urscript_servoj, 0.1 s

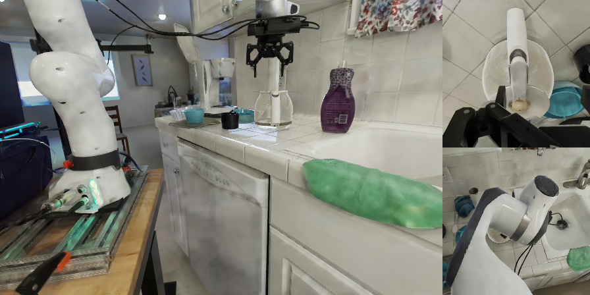R joints -3 -8 7 -123 24 121 -77, 538 114 393, 11 35 -93, -94 33 1, 79. Camera 271 -621 375, 12 95 -28, 99 -14 -4
servoj([-0.0468, -0.1309, 0.1172, -2.1428, 0.4222, 2.1149, -1.3463])
rq_move(14)

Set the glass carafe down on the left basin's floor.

servoj([-0.0522, -0.0617, 0.1148, -2.0693, 0.3798, 2.1077, -1.3607])
rq_move(15)
